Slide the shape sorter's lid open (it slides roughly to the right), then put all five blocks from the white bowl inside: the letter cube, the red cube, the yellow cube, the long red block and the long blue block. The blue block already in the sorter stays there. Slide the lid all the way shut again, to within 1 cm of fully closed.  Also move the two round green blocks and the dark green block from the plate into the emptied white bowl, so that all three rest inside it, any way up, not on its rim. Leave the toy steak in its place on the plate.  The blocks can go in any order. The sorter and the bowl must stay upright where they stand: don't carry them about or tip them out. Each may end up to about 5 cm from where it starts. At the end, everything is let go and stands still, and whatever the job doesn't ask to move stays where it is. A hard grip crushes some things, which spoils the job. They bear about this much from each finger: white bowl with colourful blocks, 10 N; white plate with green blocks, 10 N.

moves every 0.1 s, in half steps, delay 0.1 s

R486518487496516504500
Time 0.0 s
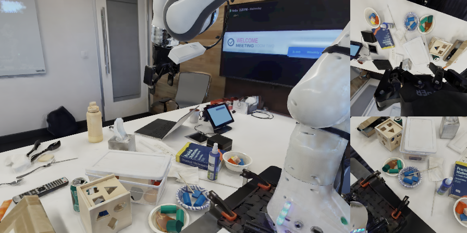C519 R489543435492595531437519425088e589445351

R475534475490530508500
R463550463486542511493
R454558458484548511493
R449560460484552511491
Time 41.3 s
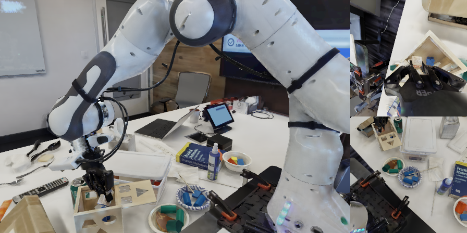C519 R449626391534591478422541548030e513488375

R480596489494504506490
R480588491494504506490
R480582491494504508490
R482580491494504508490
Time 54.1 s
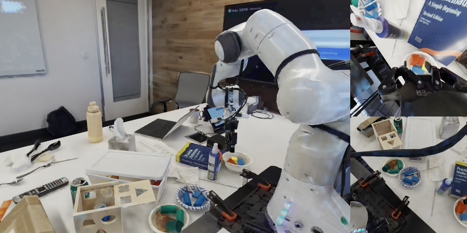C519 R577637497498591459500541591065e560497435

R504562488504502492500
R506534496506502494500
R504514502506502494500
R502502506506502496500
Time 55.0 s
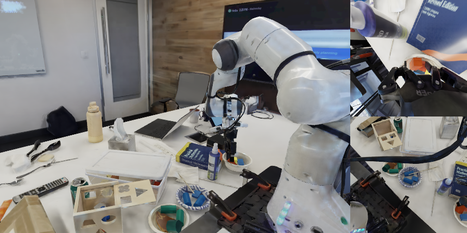C519 R578647494500591459501541591063e558503437

R500498496502502496460
R500498494500500496460
R502496492500500498460
R502496494500500498467
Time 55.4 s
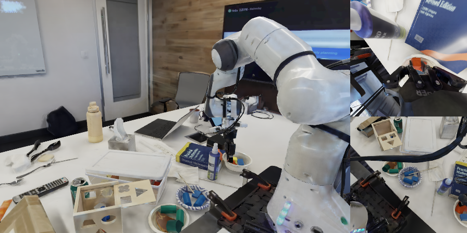C519 R577647494500592461502539592032e558503437

R504496494500500498468
R504496496500500500468
R504496496
R504498498
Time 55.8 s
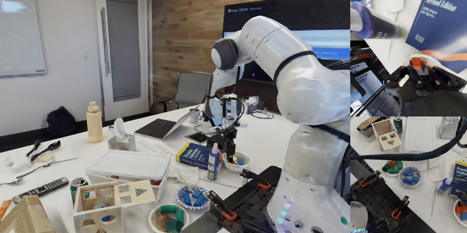C519 R578647494501592461503539592031e558502436

hold
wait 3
R502492496498498500490
R502486492496498500490
R502450490
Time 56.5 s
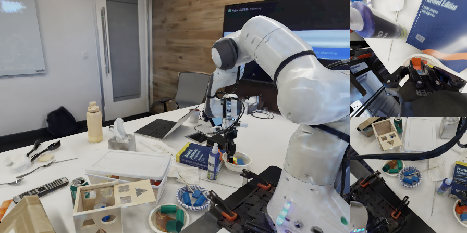C519 R578646493501592461503539592030e558501436

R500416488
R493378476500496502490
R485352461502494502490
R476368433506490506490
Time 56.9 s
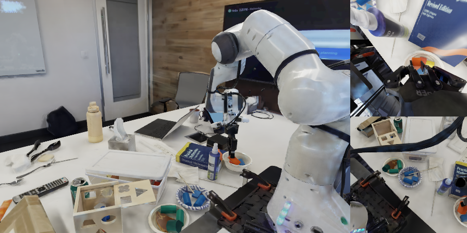C519 R579638493502593462503538593030e557495433

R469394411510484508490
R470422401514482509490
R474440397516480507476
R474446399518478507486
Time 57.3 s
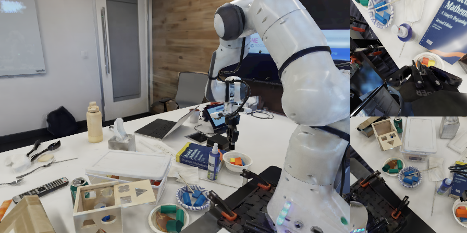C519 R575623484501594467497533594010e556478422

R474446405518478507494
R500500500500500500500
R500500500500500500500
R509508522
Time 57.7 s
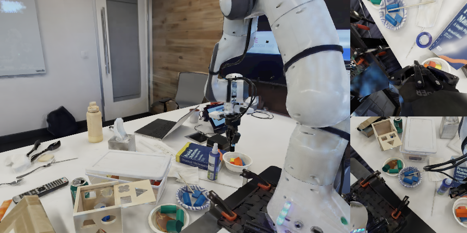C519 R571619472501596473490527596000e556467413

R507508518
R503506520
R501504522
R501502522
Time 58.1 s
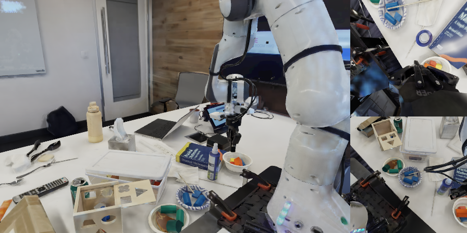C519 R572620472502596472491528596000e556468413

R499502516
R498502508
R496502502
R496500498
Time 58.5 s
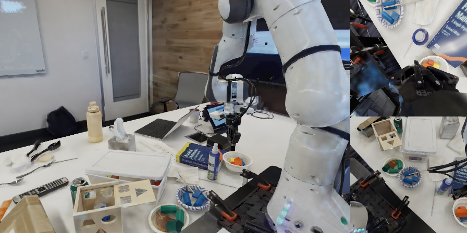C519 R573620475502596473491527596000e556469415

R496500498
R498498496
hold
hold
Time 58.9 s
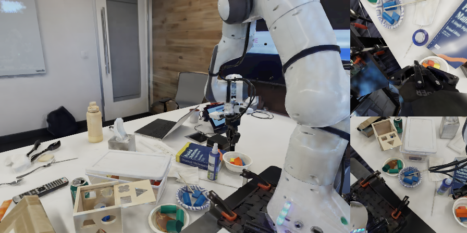C519 R572621475502596472491528596000e556470415

hold
R510498512500484502514
R521496527500468504505
R529498539498454504507
R532502545498446506500
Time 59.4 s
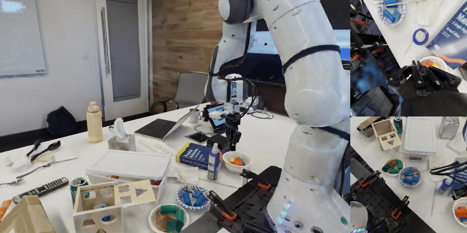C519 R574620477503596472483528595008e557470416

R532508547496442506509
R530514547496440506505
R528518547494440506512
R526522547494440504507
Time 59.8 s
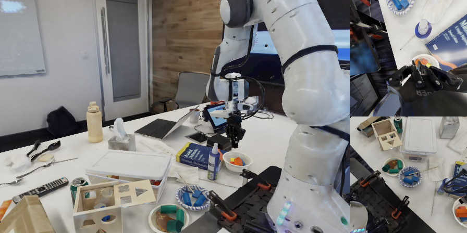C519 R578620483508596473458528586015e558472419

R522526547492440504516
R520530549492440504510
R518534549490440506519
R518538549490440506510
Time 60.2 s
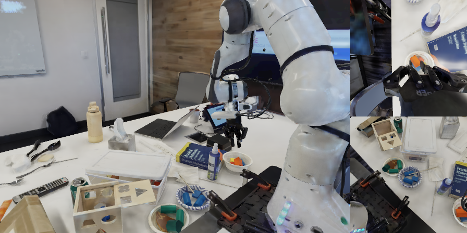C519 R581622489513595473435529570033e559476423

R516538545490444506519
R512538540490448504510
R509534534492456504509
R503526524494468502500
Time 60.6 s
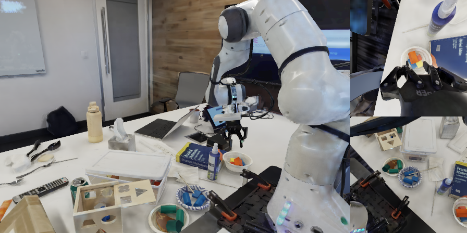C519 R584627495518595473419530550053e560482427

R503522520494474502510
R503518518494474502510
R503518518494474502508
R503518518494474502500
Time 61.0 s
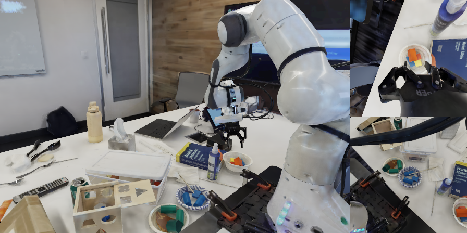C519 R584629498520594473414530541063e560485429

R503520516494474502500
R503518514494478502500
R502516510496484502500
R502512508496488500500
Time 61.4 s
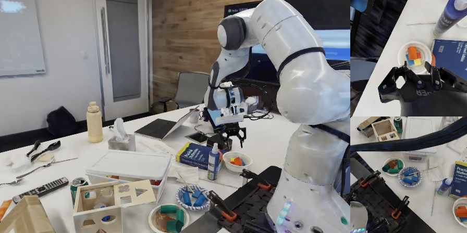C519 R585631500522594473410530531063e561487431

R500508504498490500500
R500506502498492500500
R498506500498492500500
R498506500498492500500
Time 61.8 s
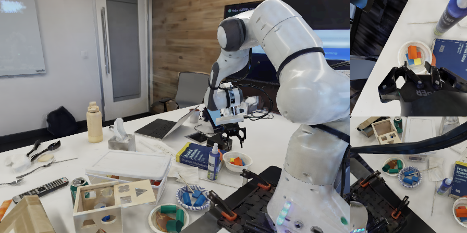C519 R585632501522594473409530529063e561488432

R498506500498494500500
R500504502
hold
hold
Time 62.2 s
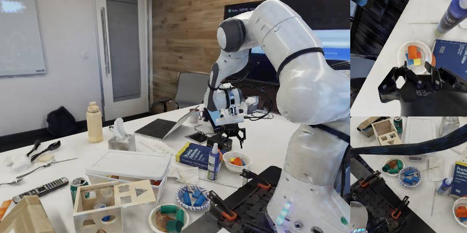C519 R585632501523594473408530527063e561489432

hold
hold
hold
R505506486504506494515
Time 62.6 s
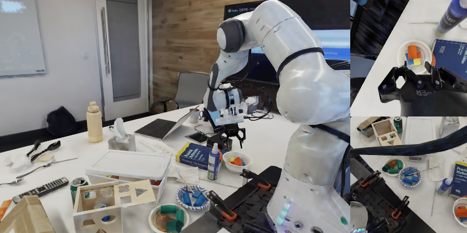C519 R585632501523593473408530526063e560489432

R509514474509512486515
R513526470509512486512
R515536471508508490500
R515542477508504492500
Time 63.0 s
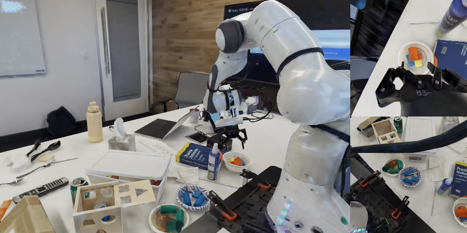C519 R585634498525593472410533529078e559490432

R519544483506504494500
R519544487506504496500
R516544489508504498500
R516542491508504498500
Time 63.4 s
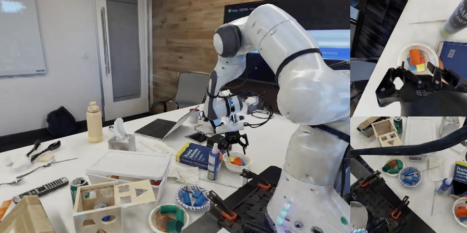C519 R587641495527592472411535529077e558493433

R514540491508504500500
R508528492508504500500
R502516492506506502500
R496508494506506502500
